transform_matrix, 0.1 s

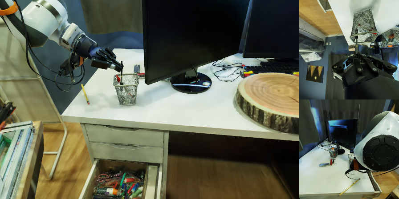R 362 -384 174, -44 -76 -47, 87 -50 -1, 14. Camera -317 -314 492, 79 -21 -57, -27 -96 -1
matrix: 0.229 0.867 -0.442 0.362 0.416 -0.498 -0.761 -0.384 -0.880 -0.009 -0.475 0.174; gripper: 0.014

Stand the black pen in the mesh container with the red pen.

matrix: 0.242 0.868 -0.434 0.372 0.419 -0.497 -0.760 -0.388 -0.875 0.002 -0.484 0.150; gripper: 0.000
